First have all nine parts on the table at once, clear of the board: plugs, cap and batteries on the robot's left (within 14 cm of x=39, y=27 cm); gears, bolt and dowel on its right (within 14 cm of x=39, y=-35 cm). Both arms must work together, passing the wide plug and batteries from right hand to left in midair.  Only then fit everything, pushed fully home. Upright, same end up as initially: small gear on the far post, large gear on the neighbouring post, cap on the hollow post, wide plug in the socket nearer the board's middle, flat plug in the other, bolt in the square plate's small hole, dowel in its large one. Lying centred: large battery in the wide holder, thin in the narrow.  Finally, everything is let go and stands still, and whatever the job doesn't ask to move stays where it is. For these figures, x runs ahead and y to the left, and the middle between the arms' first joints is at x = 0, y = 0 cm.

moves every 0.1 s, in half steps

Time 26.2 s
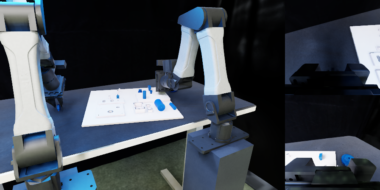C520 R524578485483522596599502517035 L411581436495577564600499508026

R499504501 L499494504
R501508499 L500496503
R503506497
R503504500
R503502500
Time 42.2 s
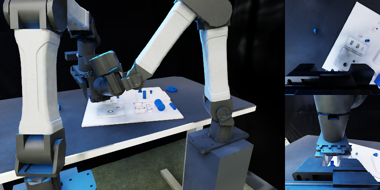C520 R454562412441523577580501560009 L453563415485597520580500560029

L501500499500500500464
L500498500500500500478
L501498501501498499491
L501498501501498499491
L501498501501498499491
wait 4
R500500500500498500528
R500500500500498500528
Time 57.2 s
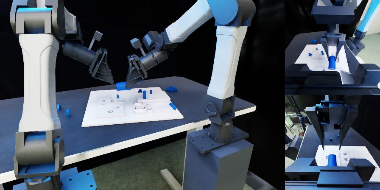C520 R483559433413547485483500599029 L471551430587547515518499402057

L533528513
L527520516504502496500
L520518514504500496500
L510512513
L511510511
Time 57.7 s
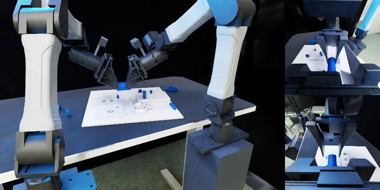C520 R483559433413547485483500599029 L476556431588546514516499401057

L513510510
L517514509
L517514506
L514514509501500496500
L510510507
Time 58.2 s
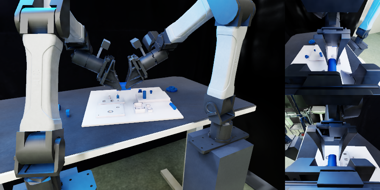C520 R483559433413547485483500599029 L478559432588545514516500401057

L507506507
L506502506
L504502504
L504502501
L504502501
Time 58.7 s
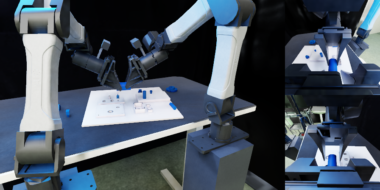C520 R483559433413547485483500599029 L478559433588545515517500401057

L504502501
L503504500
L501504501
L500504500
L500504500
L500504500
L500504500
L500504500
L500504500
L500504500
L500504500
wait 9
L499504501499500501460
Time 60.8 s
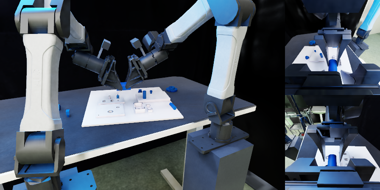C520 R483559433413547485483500599029 L479559433589544515516500401050

L500504500499500501460
L500504500499500501460
L499502499499500501471
L499502499499500501471
L500502500499500501472
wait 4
R500500500500500500529
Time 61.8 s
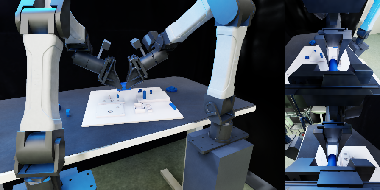C520 R483559433413547485483500598029 L479559433589544515516500401029

R500500500500500500529
R500500500500500500527
R500500500499500501507 L497496500
L496490501
L496490501
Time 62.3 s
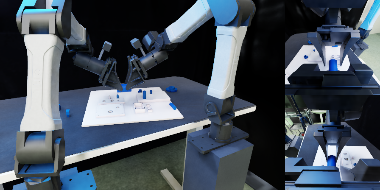C520 R483559433413547485483500599056 L479560432588545514516499401029

L496490501
L496490501
R523500503 L476488499
R547500507 L455486494
R568504506499510499482 L431488484503494500490
R582508497499518496482 L414496476503488500490
R568508480500516497493 L432502472501488499490
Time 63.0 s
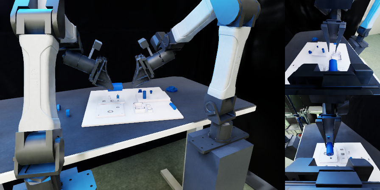C520 R491559436412546491490500599035 L468560432587546518522498402029

R558512476499526496508 L442506459501480499490
R552516482497538494500 L448500450504470499490
R554520489496550493500 L438494452508460500490
R555516501499558493500 L424490469514452503490
R541510513501548496500 L436490496516464504490
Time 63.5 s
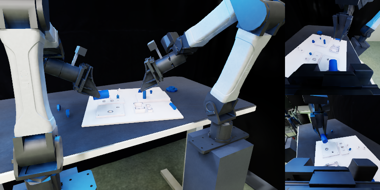C520 R500560431413548507509502600039 L457563419582546534542493410029

R542512514501550496500 L439498496516464504490
R547518513500552494500 L435504489514460506490
R541518507500544494500 L452502483510468504490
R544518504499546493500 L438498483511462506490
R547520504497552494500 L431496484513460507490
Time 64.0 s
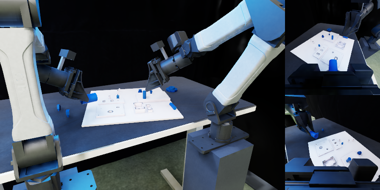C520 R506561432418549529534501594039 L446565414572546552561495421029

R541522499497542494500 L445500482511468506490
R542524497497546494500 L438502477508464506490
R547526499494550494500 L434504479508462506490
R541526496494542494500 L449504477508468506490
R547526496494546494500 L439504476508464506490
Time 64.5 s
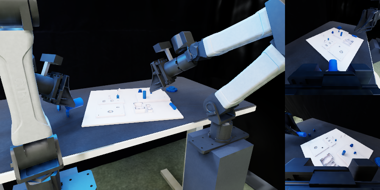C520 R511561431427549547554501584039 L435568408557547567578495438029

R555534493493552493500 L434504473508462506490
R551538489492544492500 L446502477508468506490
R557542489489548491500 L439504473508464506490
R562546489487552490500 L436504470508462506490
R557546486487544490500 L449504474508468506490
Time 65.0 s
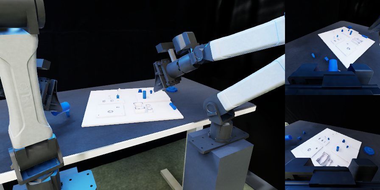C520 R516562431439549562572501569039 L424570401540548579590495457029

R561546485487548490500 L443508474507466507490
R568548486486554489500 L443512477508466508490
R559546483487544490500 L459508482508474508490
R562546486487544490500 L467522490510482510490
R561546487489544489500 L480528503513492513490
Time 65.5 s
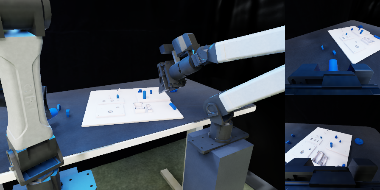C520 R522563430455552573586504551039 L417574397525547584596497472029

R558546485489542489500 L486534506513496513490
R552544485490534490500 L486534503510498510490
R557542486490536490500 L489530503506498506490
R555540487492536489500 L492524500504498504490
R552538485492534489500 L496524499501498501490
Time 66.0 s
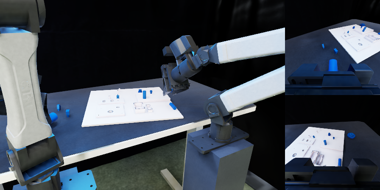C520 R526566429468554578594504535039 L416579398524546585596500473029

R551536486493532490500 L500526494
R548534489493528490500 L501524493499498499490
R545532489494528492500 L501518493
R544530487494526492500 L501512493
R541530487494522489500 L500510494
